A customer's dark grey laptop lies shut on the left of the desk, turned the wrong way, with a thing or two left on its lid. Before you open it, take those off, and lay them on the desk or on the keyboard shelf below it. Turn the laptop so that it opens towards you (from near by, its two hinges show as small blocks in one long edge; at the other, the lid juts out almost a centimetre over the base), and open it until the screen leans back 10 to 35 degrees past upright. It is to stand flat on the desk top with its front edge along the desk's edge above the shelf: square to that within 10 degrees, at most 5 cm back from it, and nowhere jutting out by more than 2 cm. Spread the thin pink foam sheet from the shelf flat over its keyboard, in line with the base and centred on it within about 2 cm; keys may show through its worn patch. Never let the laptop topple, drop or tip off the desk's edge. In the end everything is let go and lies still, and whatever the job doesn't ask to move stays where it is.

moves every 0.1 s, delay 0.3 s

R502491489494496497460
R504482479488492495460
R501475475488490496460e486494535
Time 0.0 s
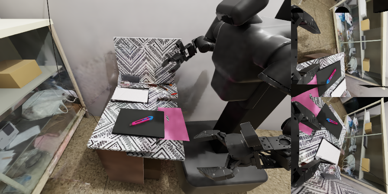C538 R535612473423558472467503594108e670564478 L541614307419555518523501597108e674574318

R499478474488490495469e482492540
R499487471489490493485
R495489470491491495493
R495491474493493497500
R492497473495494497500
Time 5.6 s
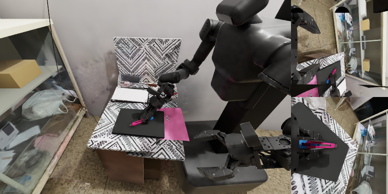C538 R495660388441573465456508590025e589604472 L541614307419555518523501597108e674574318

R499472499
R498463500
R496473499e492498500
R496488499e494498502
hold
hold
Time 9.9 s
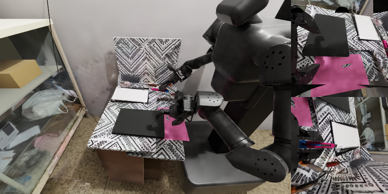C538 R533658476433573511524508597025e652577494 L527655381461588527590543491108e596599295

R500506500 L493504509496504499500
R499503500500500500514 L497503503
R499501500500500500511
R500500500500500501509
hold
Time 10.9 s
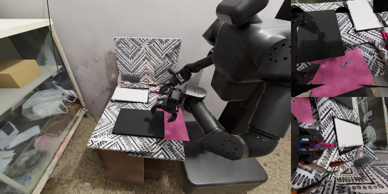C538 R534664477433573511525508597034e652579491 L523659390469593519590535473108e581600307

R498475498
R497473496
R496475496
R495483493500499500540
R494489491500499500540
R493491490500500501540
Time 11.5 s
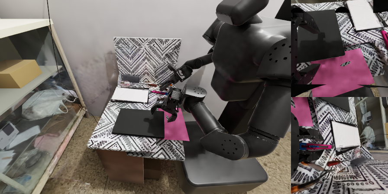C538 R534655475433574511525508597034e653577492 L523659390469593519590535473108e581600307

R494494491500500501540
R495495492500500500535
R496495494500500500524
R496495493499500501511
R497497494
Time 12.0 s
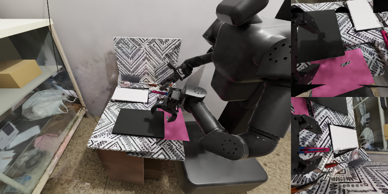C538 R532651472434574512525507597090e652578493 L523659390469593519590535473108e581600307

R496496495
R496496495
R497497497
R499499498
hold
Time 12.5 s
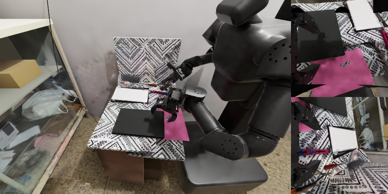C538 R530649470433574512525507597108e650580492 L523659390469593519590535473108e581600307

hold
R485497493499495505500
R471495488499491511500
R474496491499493510500
R475498489499493509500
R469496487499490511500
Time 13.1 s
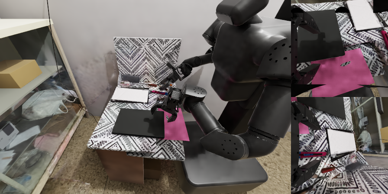C538 R526648467429570507520510598108e649581493 L523659390469593519590535473108e581600307

R475497491500492509500
R475498492500492509500
R470497487500489511500
R477498492500492508500
R476498491500492508500
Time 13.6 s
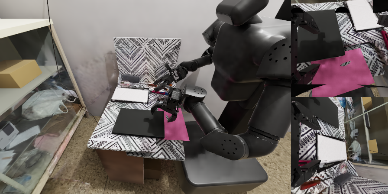C538 R512646461417556495503514599108e643584495 L523659390469593519590535473108e581600307

R470496487501488511500
R477498492501491508500
R476499492502491507500e482511497
R470498487502487510500e476514495
R477497493501492507500
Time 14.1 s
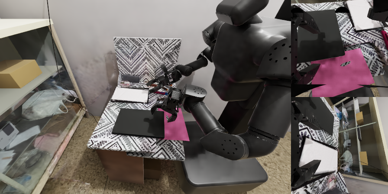C538 R499644455411541479483513598108e635589495 L523659390469593519590535473108e581600307

R478499494502492507500
R473498486503486509500
R468499487505485510500
R467498488506485510500
R469500488507484508500
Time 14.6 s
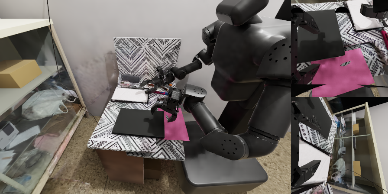C538 R487643448413529460460506591108e622594494 L523659390469593519590535473108e581600307

R470500489508484507500
R472499490509484507500
R474500490510485506500
R475500491511485505500
R477500490512485505500
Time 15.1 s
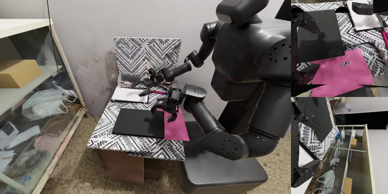C538 R473643441425523438435488575108e602597492 L523659390469593519590535473108e581600307

R479501492513486504500
R481502492513486503500
R483502492514487502500
R484502493514488502500
R487502493515488501500
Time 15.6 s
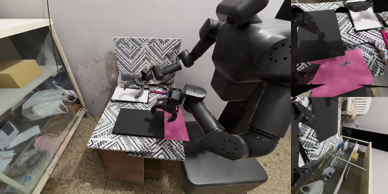C538 R465645436440532427420471553108e584595490 L523659390469593519590535473108e581600307

R487503494515488500500
R489502494516488500500
R490503494516489500500
R492503494516490500500
R493504495517490500500
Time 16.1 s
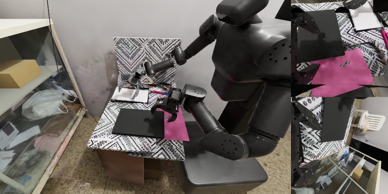C538 R459648432457552426411460524108e568589487 L523659390469593519590535473108e581600307

R494504495517490500500
R495504494517491499500
R497505495517492499500
R497504494517492499500
R498505495518492499500
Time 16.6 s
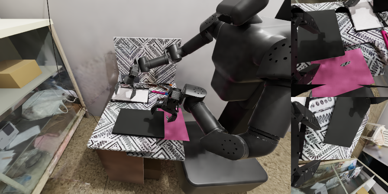C538 R457652430470573439409459495108e558582483 L523659390469593519590535473108e581600307

R498504495518492499500
R500505495518492498500
R500505496518493498500
R501506496518494499500
R502507497519494499500
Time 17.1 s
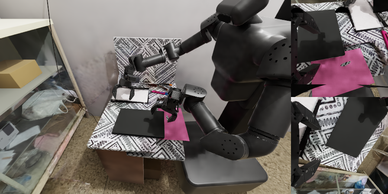C538 R457656428480590462410468470108e551578478 L523659390469593519590535473108e581600307

R504507496518494498500
R503505496515495499500
R501504499511497499500
R502505500509498499500
R502504500510498499500
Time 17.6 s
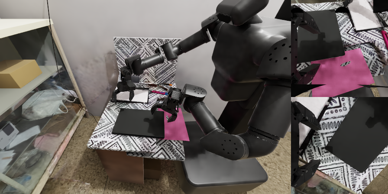C538 R458660427486599491413484453108e545575469 L523659390469593519590535473108e581600307

R503505499510497499500
R502504499509497500500
R502503501506499500500
hold
hold
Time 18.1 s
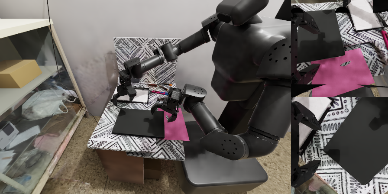C538 R460662427488599508416494447108e543573461 L523659390469593519590535473108e581600307

R499499502
R499499502
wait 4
R500513500 L500513502
R500527501 L499526503
R504527499 L498527501
R505519497 L495521499
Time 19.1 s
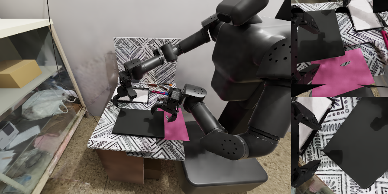C538 R460663427488599511416496446108e542573459 L523659390469593519590536473108e581600307

R507512491 L489511500
R511509489500499499500 L487505500
R514509487499498498500 L481495500500499504500
R516510487499498496500 L479490500501498506500
R515507487499498496500 L481484501501498506500
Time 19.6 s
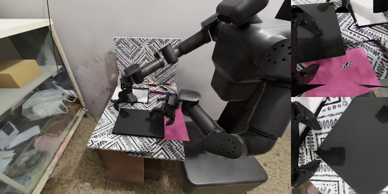C538 R461672425488599512416496446108e543574453 L521669391470593519590535473108e582602310

R513503487498498497500 L480478501501498506500
R516503492498499497500 L480479499501501506500
R518505496498500496500 L479481498502503507500
R523507499497501495500 L478484491501504507500
R525506501497503495500 L477484488501505507500
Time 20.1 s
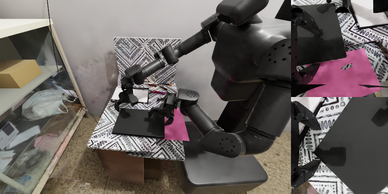C538 R462672425488599512415496447108e544576454 L519668391470594518590534473109e581602310

R530505502496504496500 L475484485500507507500
R533505501495505496500e514510532 L474484483500509507500
R536505500494505495500e515509530 L473483484501510507500
R536504499495504495500 L472483485501510507500
R539505496495504495500 L472485487501509507500
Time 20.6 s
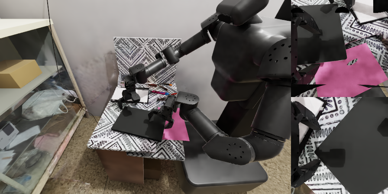C538 R469672430491599510411497455108e548580465 L519668384472594520586534461109e581598302

R540504493495504495500 L472486487501509507500
R541504490494504495500 L473486489501510506500
R542504489494504496500 L473486490501510506500
R543503487494504496500 L471486492501510506500
R544503485494504495500 L470486493502510506500
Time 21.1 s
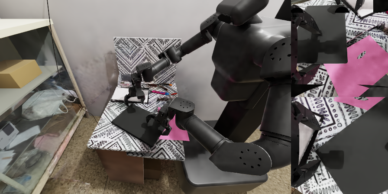C538 R481672436495600506405497468108e556583478 L514668375474594523576534445109e579591293

R544502483493504495500 L469486495502510506500
R544502481493504496500 L470486497502510506500
R544501479493504496500 L471486501503510505500
R544500477493504496500 L473488503503510504500
R543500475493504497500 L473488506503511504500
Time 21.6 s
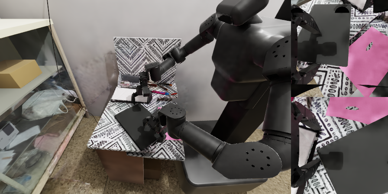C538 R495672438497600501402498482108e566587487 L506668366477594525563534430109e575585290

R541499474494503497500 L475488510504512504500
R540497472494503498500 L474489512504511504500
R539497471493504498500 L475490514504511503500
R538497469493504498500 L476490518504512503500
R536495467493504499500 L476490519504512503500
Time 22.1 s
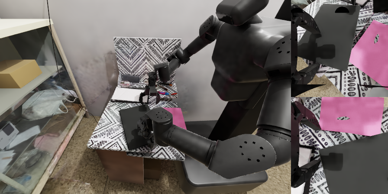C538 R511672436499600496400499496108e576590491 L496667360478594527548534419109e567581292

R525496470494500499500 L485490519504507502500
R521496470494499499500 L487490519505506502500
R520495471494501499500 L489492522505508502500
R517495473495500499500 L491491522505506502500
R510497482496498499500 L496493516504503501500
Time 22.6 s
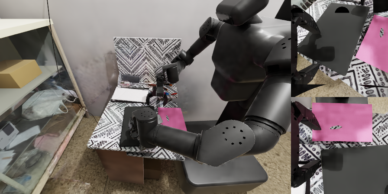C538 R523672430498600491400499507108e583594491 L486667358480594529535534413109e558577298

R506498488497497500500e506504496 L500496512503502500500
R505498489498497500500e505504497 L500496511
R505498491 L500496508502501501500
R505498493 L500496505
R505497495 L500496503501500500500
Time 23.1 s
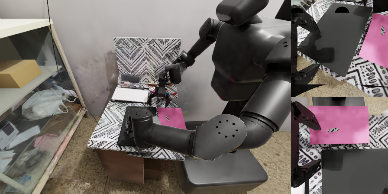C538 R526672428498599490400499510108e586595490 L483667358481594529531534411109e555576301

R504497497499499499500 L500496501
R503498498 L499497499
R502499500 L499497497
R501499501 L499498496
L499499497
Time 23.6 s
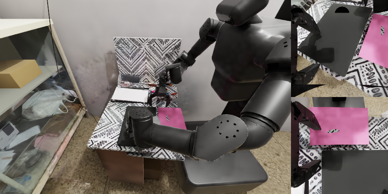C538 R527672428499599489400500509108e587595491 L483666358481593530530535411108e556576301

hold
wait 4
R502492501 L500493498
R502484502 L500486497
R497485495498504508460 L501481497500498501500
R493490488495508515460 L504480499501497502500
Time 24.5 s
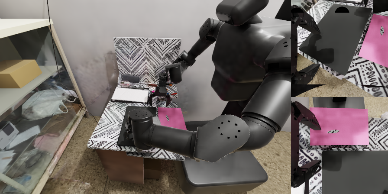C538 R528671428499599489400500508108e588595491 L483665357481593530530535412108e556575299

R501495484493509515460 L514485501503493503460
R501496486493510514460 L523488504505489505460
R502496487492510514460 L531493507507487506460
R502495488492510514468 L533495509508486507460
R505496490492511513481 L532497509509485507471
